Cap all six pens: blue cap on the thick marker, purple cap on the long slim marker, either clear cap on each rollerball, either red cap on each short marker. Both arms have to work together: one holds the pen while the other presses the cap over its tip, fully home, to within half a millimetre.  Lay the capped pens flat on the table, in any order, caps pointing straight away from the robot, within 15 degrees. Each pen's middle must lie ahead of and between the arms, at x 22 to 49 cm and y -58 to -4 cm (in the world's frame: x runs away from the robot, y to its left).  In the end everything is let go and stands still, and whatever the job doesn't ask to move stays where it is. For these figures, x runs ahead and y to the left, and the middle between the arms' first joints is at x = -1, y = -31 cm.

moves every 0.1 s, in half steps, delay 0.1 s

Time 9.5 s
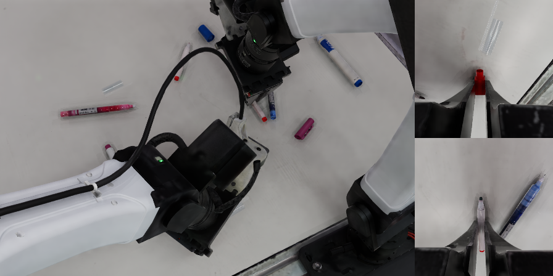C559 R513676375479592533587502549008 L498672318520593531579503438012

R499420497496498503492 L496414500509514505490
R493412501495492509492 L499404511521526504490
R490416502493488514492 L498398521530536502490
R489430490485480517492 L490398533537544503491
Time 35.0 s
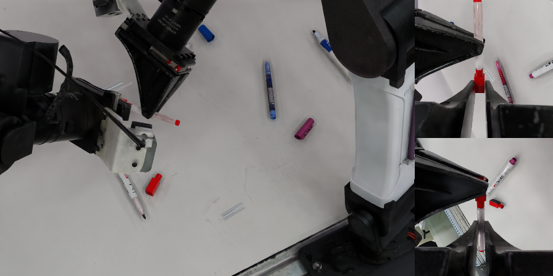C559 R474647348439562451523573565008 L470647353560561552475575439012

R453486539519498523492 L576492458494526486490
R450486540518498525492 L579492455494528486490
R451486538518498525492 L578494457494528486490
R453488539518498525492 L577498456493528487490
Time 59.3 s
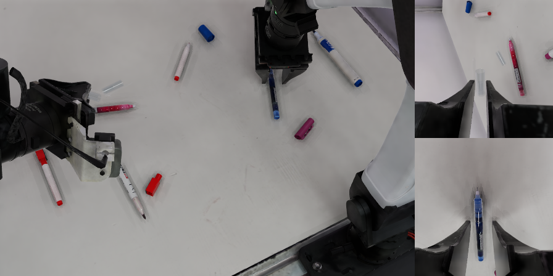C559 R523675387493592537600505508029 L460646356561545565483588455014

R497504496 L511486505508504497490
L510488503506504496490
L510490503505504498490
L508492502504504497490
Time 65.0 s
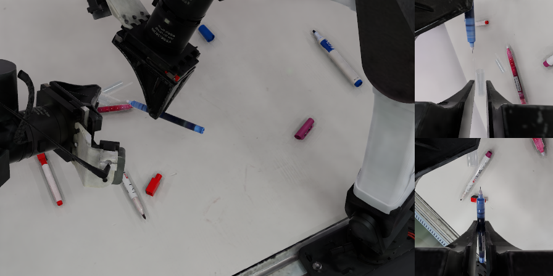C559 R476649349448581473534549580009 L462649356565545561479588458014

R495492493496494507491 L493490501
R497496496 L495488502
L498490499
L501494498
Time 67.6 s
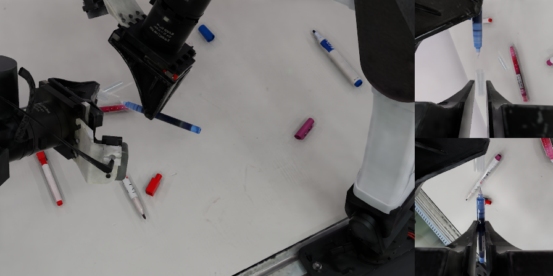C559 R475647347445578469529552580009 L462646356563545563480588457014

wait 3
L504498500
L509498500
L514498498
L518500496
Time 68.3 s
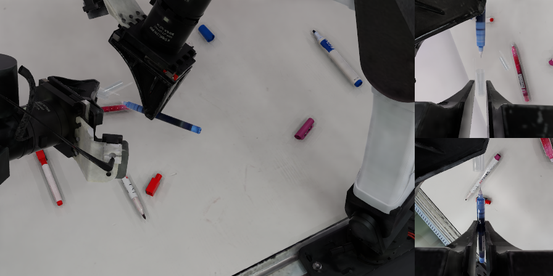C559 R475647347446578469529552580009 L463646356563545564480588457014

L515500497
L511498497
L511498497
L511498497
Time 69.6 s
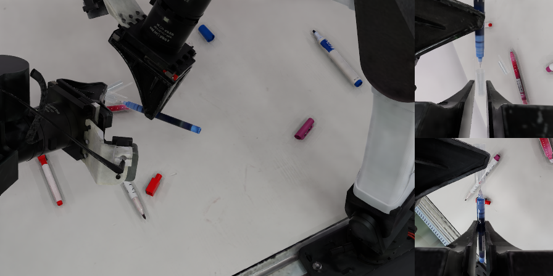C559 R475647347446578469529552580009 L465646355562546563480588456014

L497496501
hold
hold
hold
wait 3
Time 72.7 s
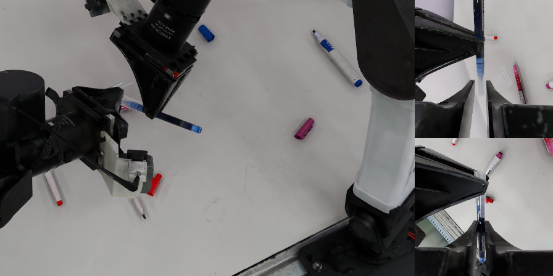C559 R476646347445577467531555578009 L471646353566540564482591462014

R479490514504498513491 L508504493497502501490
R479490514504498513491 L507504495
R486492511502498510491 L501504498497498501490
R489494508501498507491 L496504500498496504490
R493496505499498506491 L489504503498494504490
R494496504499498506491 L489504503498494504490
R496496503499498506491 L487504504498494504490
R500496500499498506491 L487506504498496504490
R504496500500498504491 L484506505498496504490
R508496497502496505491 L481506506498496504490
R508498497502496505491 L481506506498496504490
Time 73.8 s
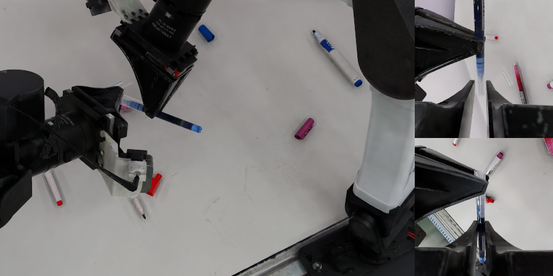C559 R476646347445576467531556577009 L471645353566540564482591462014

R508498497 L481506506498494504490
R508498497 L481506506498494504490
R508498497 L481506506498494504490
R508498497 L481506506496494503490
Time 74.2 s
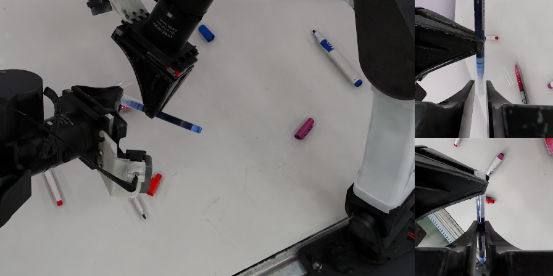C559 R476646347444576467530556577009 L471645353566540564482591463014

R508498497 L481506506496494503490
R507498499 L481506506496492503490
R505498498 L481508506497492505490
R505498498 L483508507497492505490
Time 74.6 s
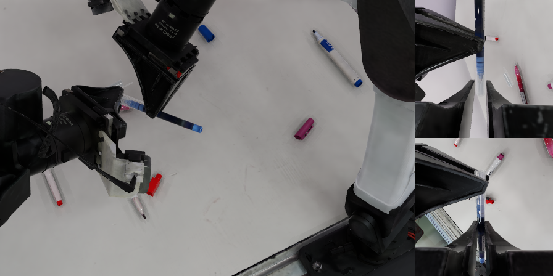C559 R476646347443575467528556578009 L471645353567539563482591463014

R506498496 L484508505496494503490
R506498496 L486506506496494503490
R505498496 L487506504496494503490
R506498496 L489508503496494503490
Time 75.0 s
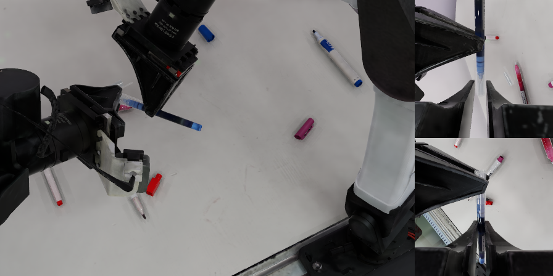C559 R476646348442575467526555579009 L471645353567539563482591463014

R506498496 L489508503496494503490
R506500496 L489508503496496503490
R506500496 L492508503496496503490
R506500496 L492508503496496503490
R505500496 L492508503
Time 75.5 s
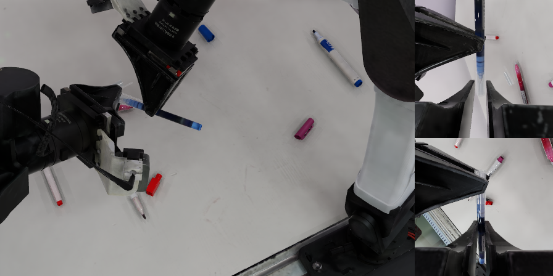C559 R476646348442575467526555579009 L471645353567540563482591462014

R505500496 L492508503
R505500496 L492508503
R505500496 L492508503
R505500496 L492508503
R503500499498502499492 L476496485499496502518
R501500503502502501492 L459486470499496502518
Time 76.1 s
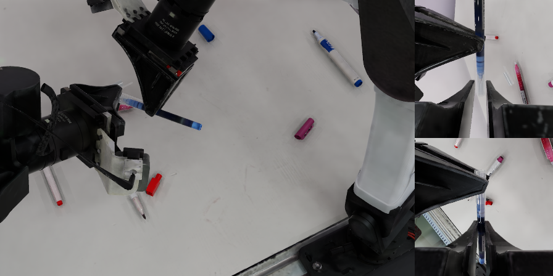C559 R476646348442575467526555579009 L470645353567540563482591462015

L448480457495490502516
R484500514508500506491 L478476437491500495500
R474502525516506508491 L521482428484506487500
R475506527521510507491 L534496425474502480500
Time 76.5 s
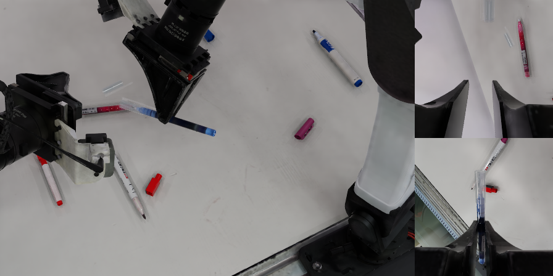C559 R480646344447576463531558575009 L453640353551543575485590458031

R477508531526520502491 L529512423465496475500
R475508535531526500491 L523520420462492474500
R473510540534534500491 L516526416460488473500
R473514540535536498491 L513530414458486472500
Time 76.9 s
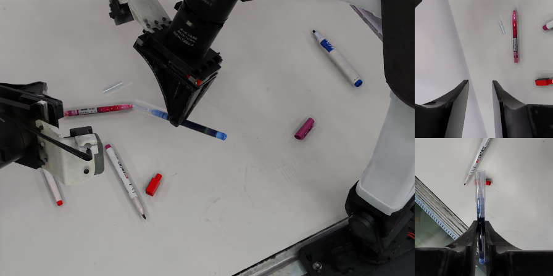C559 R485647345450582471540551576009 L448637346543548577498585448031

R471516539536538496491 L508538414458484472500
R471516543538538497491 L505542417458484472500
R472516546538540497491 L508550423457484471500
R473516547538540497491 L513552430457484471500
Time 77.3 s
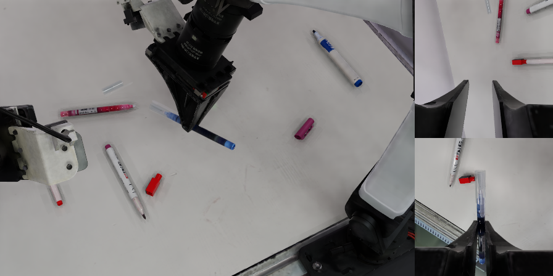C559 R489651345457589486556538574009 L440637338531556577516576437031

R473518549539542498491 L522554444457484469500
R471522548539542498491 L530548455459482470500
R469526547539542498491 L541540472464482470500
R466528548540542500491 L550532490466480469500
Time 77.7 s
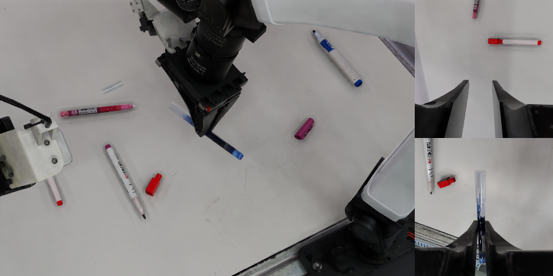C559 R493656346467594502570523568009 L434644332520568570535562430031

R462532548540542500491 L562532507467480467500
R459534549541542503491 L569534515467480467500
R450534549540538505491 L577534522467480467500
R447534547537534508491 L586534526467480467500
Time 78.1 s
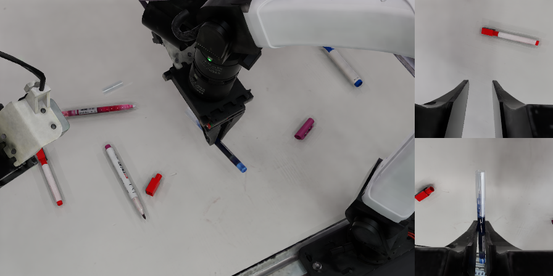C559 R497662347479596516581508558009 L431648334510577563554548432031

R443538545530526511491 L592532527466480465500
R442544542524518515491 L594532524468482466500
R441538540520512517491 L586526513475490469500
R439532536519508519491 L585526506474492471500
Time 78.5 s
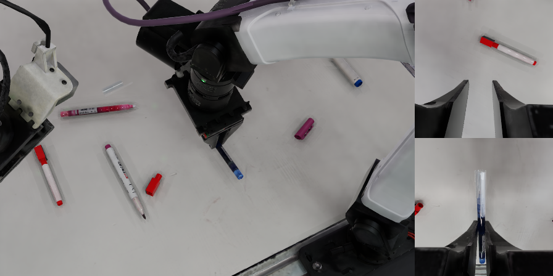C559 R498667349485596524586500551009 L433651341505584554571535438031

R436526537519508521491 L582524502476494472500
R437524535519506521491 L583524505476494472500
R441520532518506518491 L581522499482502475500
R441520532518506518491 L580526494478500473500
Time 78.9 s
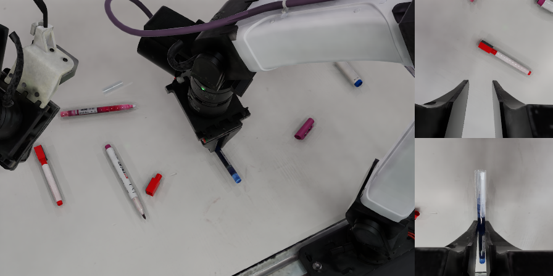C559 R497670350485595526586500550009 L434653343503588547580526446031

R441520532518506518491 L578526493476496472500
R441520531516506517491 L576524496478496473500
R444520530516504517491 L573526493476494472500
R442520529516504517491 L572526487474494471500
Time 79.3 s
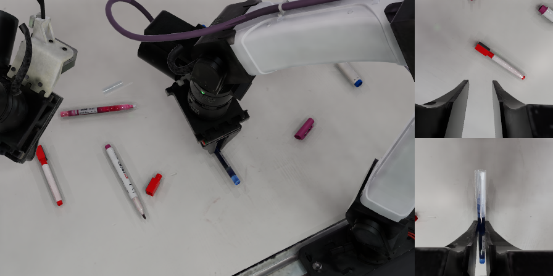C559 R497672350485595526587500550009 L435655344501592540586519453031

R442516529516504517491 L571522489481500472500
R444514530516504517491 L569518488486506475500
R444510530516504517491 L568516486490512477500
R444510530516504517491 L571512489494516477500
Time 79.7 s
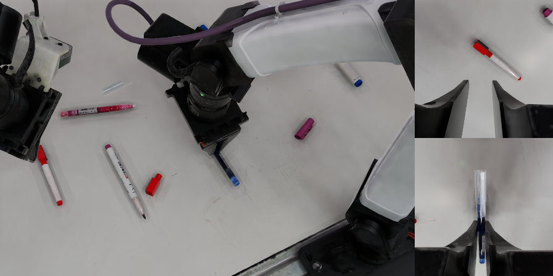C559 R497673350485595526587500550009 L434657344500594534590515460031

R445508528516504517491 L572512492494518477500
R445508528516504517491 L573512495496518478500
R448506527516504517491 L567512496496516478500
R451502524513504518491 L558510496497514480500
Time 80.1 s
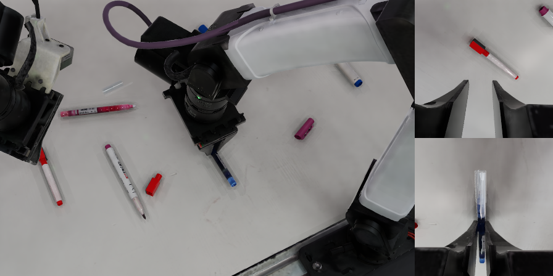C559 R496674351485595528587499549009 L436657343502594533590512459031

R459498522510502516491 L546504499498512483500
R468496518508502515491 L529498504500506487500
R475494514505500512491 L518496505503504490500
R484494510504500509491 L511496505503502495500
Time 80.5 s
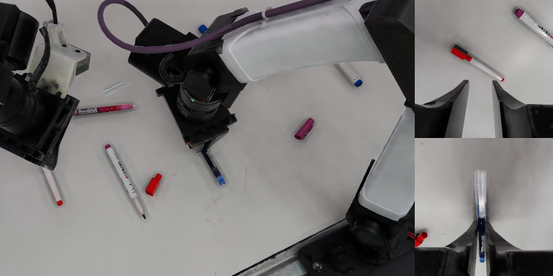C559 R492675353481593532588501548009 L442659343509595530589506455031

R490494506 L504498505
R496496503
hold
hold
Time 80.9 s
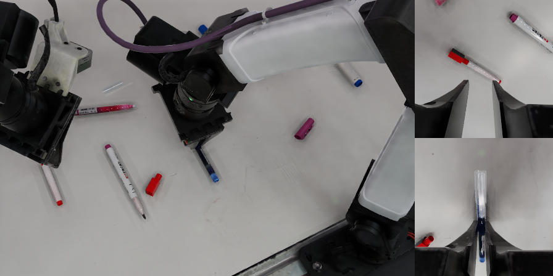C559 R490675354478592533588503548009 L443658343512594531589504454031

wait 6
R503496499500500500520 L505498498
R503492499500500500520 L514498498
R501468498500500500518 L525498495
R501444498 L532496494
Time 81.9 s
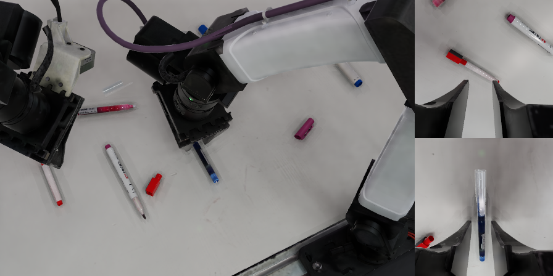C559 R490674354478592533588503548027 L444658343512594531588504453031

R504424502500506500500 L541498494
R498410508501514503500 L547496495
R520418522501528503500 L552498495
R548432534498540499500 L553502493
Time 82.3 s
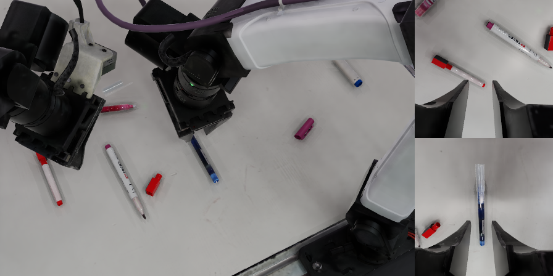C559 R490665354478592534588504547028 L452657342513594532588504452031

R550456530497536496500 L533504492497494501500
R549470550499536497500 L526506493496494503500
R539476565501532498500 L522504493496494503500
R537478580503534499500 L528504494498494504500
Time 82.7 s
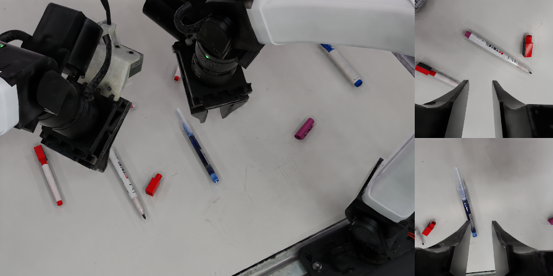C559 R497660359485592535595504531028 L460657341514594532587503452031

R520484596502536501500 L532506490498494504500
R501496598501532498500 L536506487496496503500
R490506598499528497500 L532506490495496504500
R474510594501528498500 L530506493497494505500
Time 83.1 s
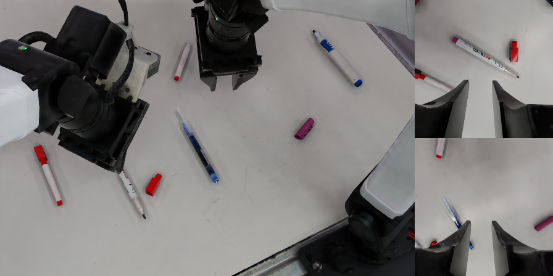C559 R501658373490592537599504515028 L467657341514593533588503452031

R463508593503530499500 L527508491497494505500
R453506591503530499500 L527510487495494504500
R449510582503532499500 L525512486495494504500
R458512568501532498500 L522512489495494504500
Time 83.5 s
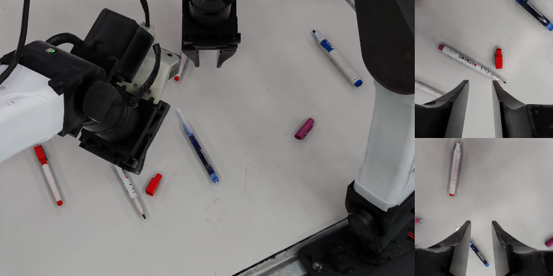C559 R494660386494592538600505504028 L473657340514593533588503452031

R465514554501530498500 L516512490495494506500
R474512543499526497500 L511512492496496507500
R479510536500522496500 L505510494496496507500
R486508527500518496500 L497510492496496507500
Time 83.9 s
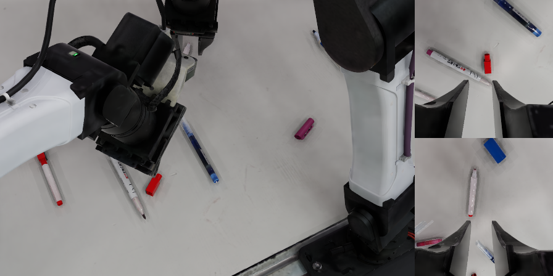C559 R488662394498592538600506492028 L478658340514593533588503452031

R492512520500516496500 L497514492497496505500
R496514516500516496500 L496518494497496505500
R494516517502514496500 L498524495497496505500
R491518518502514496500 L499528493497496505500
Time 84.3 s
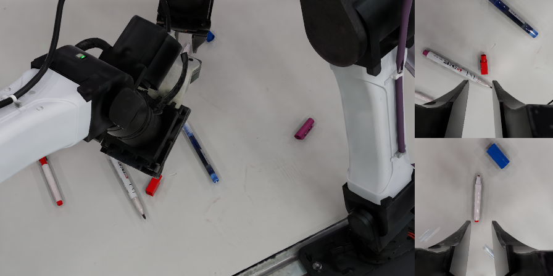C559 R487663396500593538599505486028 L479658339514593533588503453031

R491518518502514496500 L500530496497496505500
R489516521502514496500 L500530496497498505500
R491512518502512496500 L496528495497498505500
R494508515502508496500 L491524495497498505500
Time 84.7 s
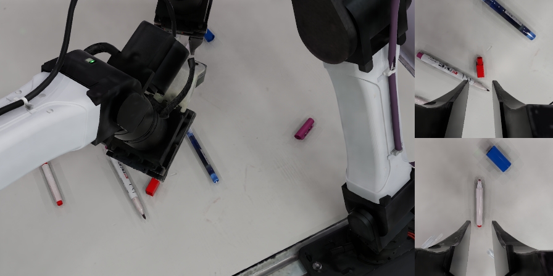C559 R486665397502593537598505481028 L481660339514594532588503453031

R497506510502506496500 L488518496497496505500
R497504510503504495500 L489516495497496505500
R497504510503504495500 L489516495497496505500
R499504511503504495500 L489516495497498505500
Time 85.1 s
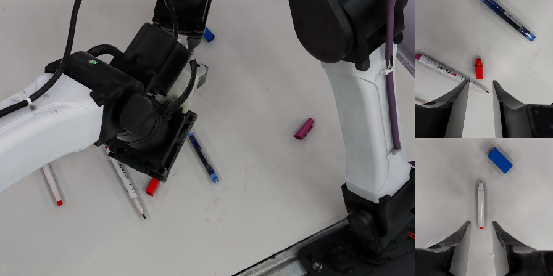C559 R486666398503593537598505480028 L481661339514594532588503453031

R498504508 L489516495
R499504502 L489514495
L492512494
L496508495
